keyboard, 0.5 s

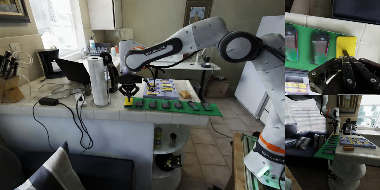R -77 417 762, 0 100 0, -100 0 -3, 0. Camera 460, 0 45 89, 100 -1 0

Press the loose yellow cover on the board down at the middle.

> d3 f12 s1 k1 l1
